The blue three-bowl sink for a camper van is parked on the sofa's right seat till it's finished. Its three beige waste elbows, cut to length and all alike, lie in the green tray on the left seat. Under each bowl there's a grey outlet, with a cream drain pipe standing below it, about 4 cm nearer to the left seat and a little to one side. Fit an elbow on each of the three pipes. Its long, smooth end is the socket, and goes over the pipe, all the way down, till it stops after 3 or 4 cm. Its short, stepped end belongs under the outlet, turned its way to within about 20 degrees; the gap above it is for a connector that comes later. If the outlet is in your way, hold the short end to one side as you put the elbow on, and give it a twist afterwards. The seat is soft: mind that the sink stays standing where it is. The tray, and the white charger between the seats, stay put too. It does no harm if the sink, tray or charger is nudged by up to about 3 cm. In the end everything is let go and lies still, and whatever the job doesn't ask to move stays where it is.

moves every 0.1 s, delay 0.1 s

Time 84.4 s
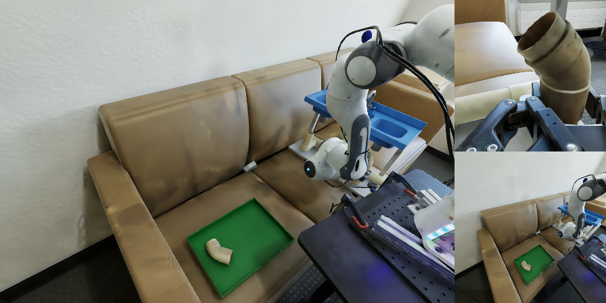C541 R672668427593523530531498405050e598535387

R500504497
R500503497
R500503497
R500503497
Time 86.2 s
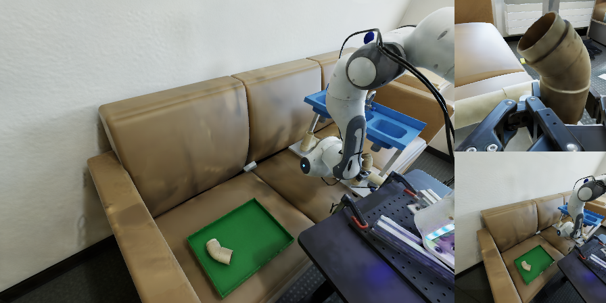C541 R672669427595522520521498402050e601537389

R500501494498523499490
R500501494498524498490
R500501494499522498490
R500501495499520498490
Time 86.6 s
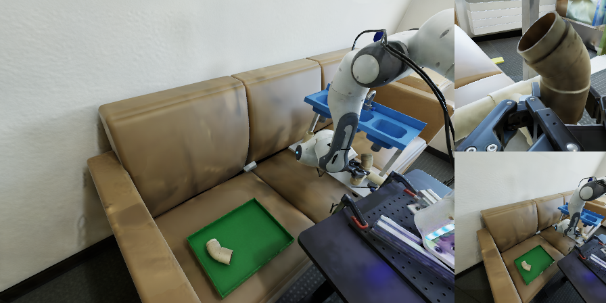C541 R672669426597523494495496400050e608538392

R500501496499514497490
R500501496499510497490
R500501497499506497490
R500501497499504498490
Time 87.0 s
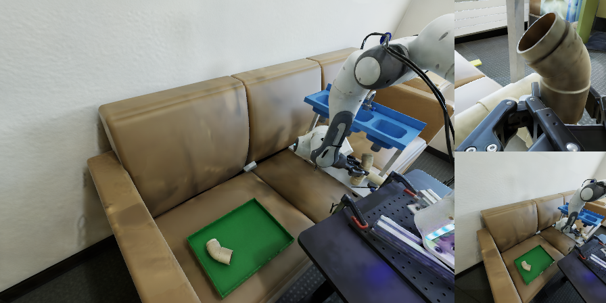C541 R672669425596522483484496401050e611541394

R500500498499502498490
R500500498
R500500498499501498517
R500500498500501499517
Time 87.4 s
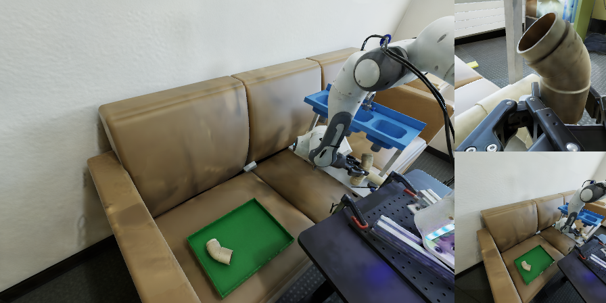C541 R672669425596521481482496402050e612542394

R500500498500501499517
R501499501500500499511
R501496505
R501494507
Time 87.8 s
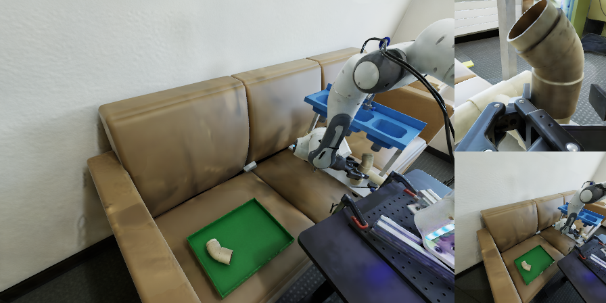C541 R672671423596521479480495402067e612544394

R501493507
R501493507
R501493506
R502493505
R502494504
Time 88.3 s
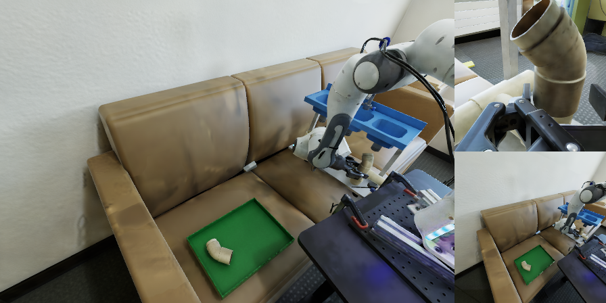C541 R671670424596521480480495402067e612544394

R502495503
R501496503500497500500
R500496502500494500500
R499496503501488500500
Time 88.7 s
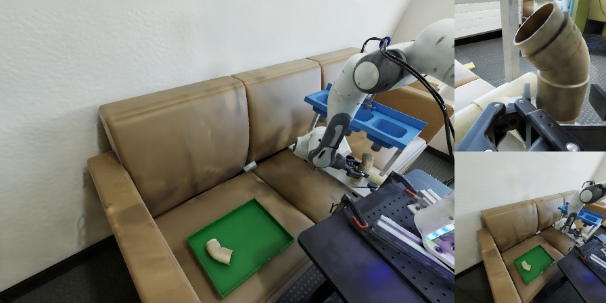C541 R672670424596520480480496402067e611543394

R498496503501483501500
R497497502502479501500
R497496500503476502500
R497496499503475502500
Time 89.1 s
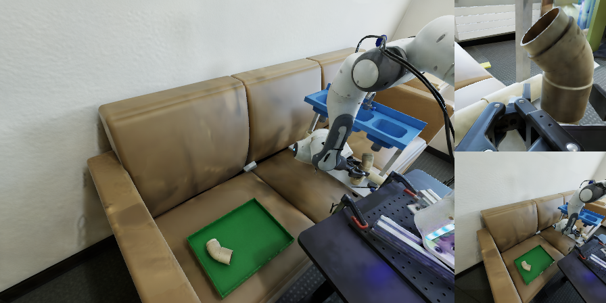C541 R672669426598519494495495400067e608541392

R497495499503475503500
R497495498502475503500
R497495499502476504500
R497495498502478504500
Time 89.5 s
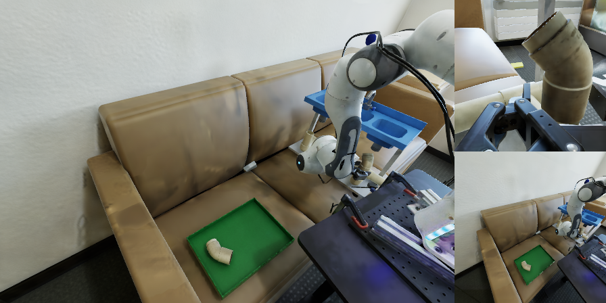C541 R671668427596519518519496402067e601538389

R497496498501481504500
R498497497501486504500
R498498497501489504500
R498499497500494504500
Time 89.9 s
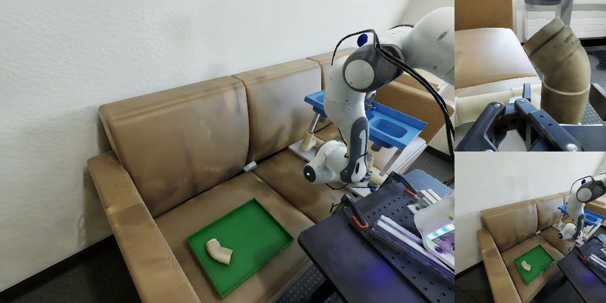C541 R671666428591518537538497408067e596536385

R498501497500496504500
R498501498500498504500
R499502499500498505500
R499502498500499504460
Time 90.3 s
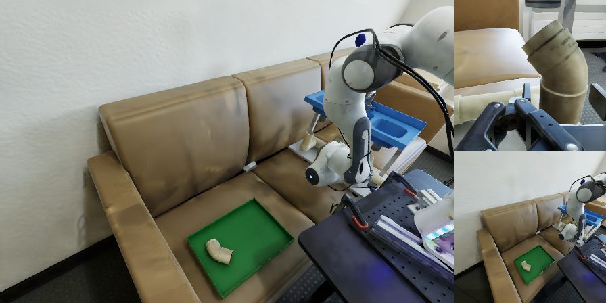C541 R670666428590519539540498409067e595536385

R500501498500499503460
R499500498500499502460
R499501499500499501460
R500500498500500501460
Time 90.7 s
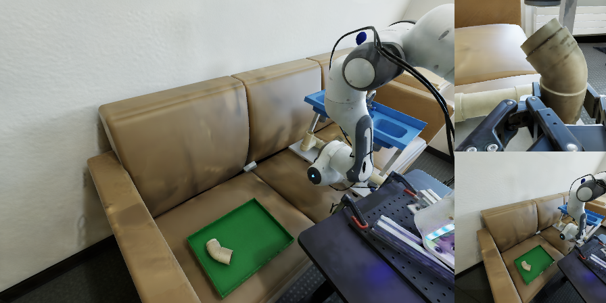C541 R670666427589522540541499409049e594534385

R500501499500500500460
R499501499500500500460
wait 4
R500502499500502500490
R500502499500504500490
R500504498500509500490
R500506497499515499490
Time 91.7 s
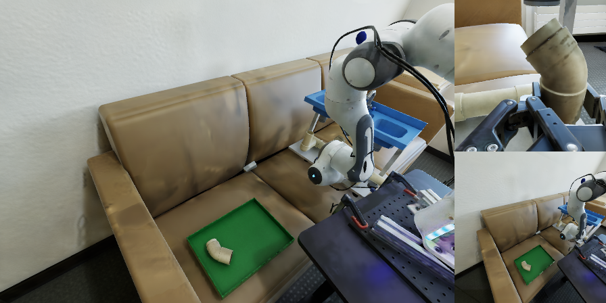C541 R670666427589522540541499409049e595534385

R500506497499521499490
R500506496498524499490
R500507496497526499490
R500507495497527499490
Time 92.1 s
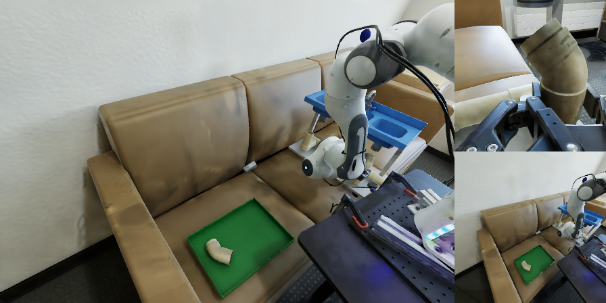C541 R670666427595522523523500403049e598534387

R500506495497528499490
R500507495497528499490
R500507495496526498490
R499508495496524498490
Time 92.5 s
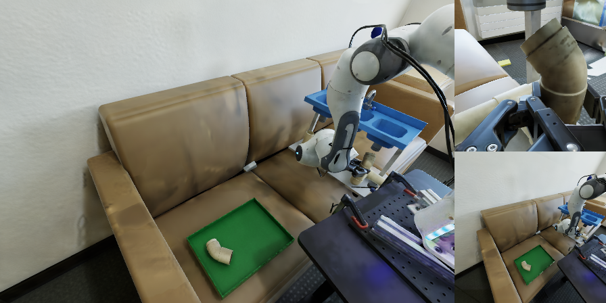C541 R671666426597522502502500400049e604535391

R499509496496519498490
R499509496497515499490
R499508496497510499490
R499507497497507499490
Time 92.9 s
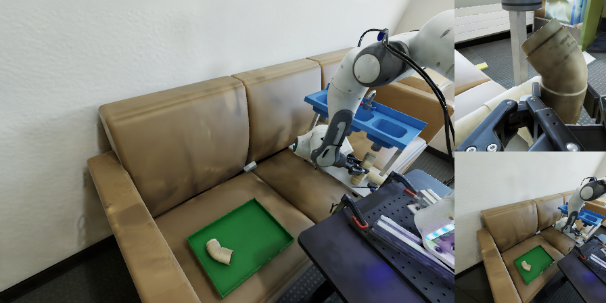C541 R671666426597522486486499401049e608538393

R499506497497505499490
R499506497497505499490
R499506497497505500490
R500506497498504500490
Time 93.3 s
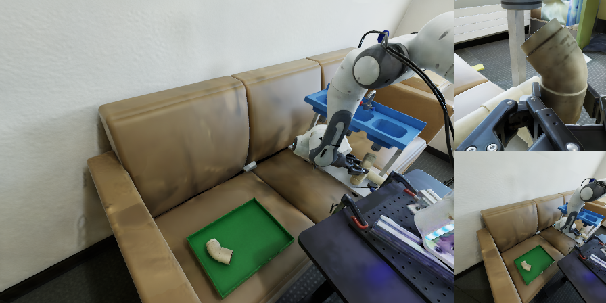C541 R671666426597520484484498401049e609540393

R500506497499503500490
R500505498
R499505498
R499504498
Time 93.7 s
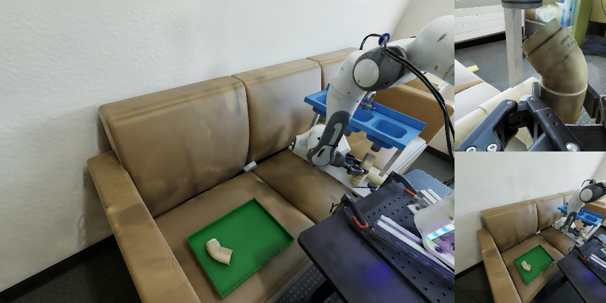C541 R671667426596519481481497402049e610542393

R499504498
R499503498
R499503498
R499503498
R499503498
R499503498
R499503498
R499503498
R499503498
R499503498
R499503498500500501522
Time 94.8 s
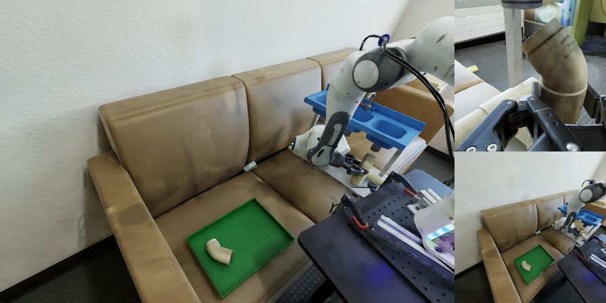C541 R671667426596519481481497402049e610542393

R499503498500500501522
R499503498500500501522
R501500501500499500515
R503495505501499500506
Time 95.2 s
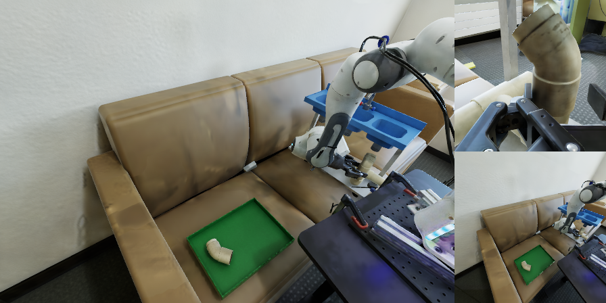C541 R670669423596521480480496402068e610543393

R504492508
R504492508
R503492506
R502493504
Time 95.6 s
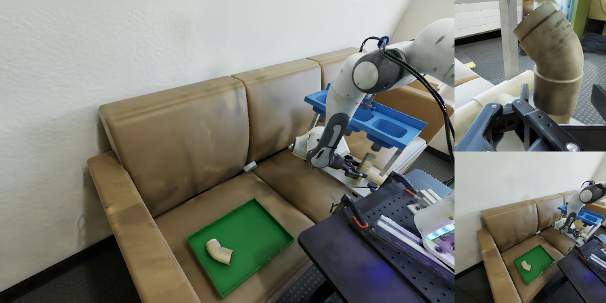C541 R670669424596521480480496402071e611543393

R501495502
R500496500
R501498499
R497498498
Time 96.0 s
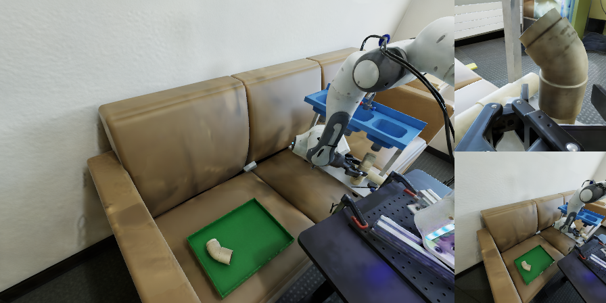C541 R670668425596521480480497402071e611542393

R493497499
R482496499
R470494499
R457492496498499500500
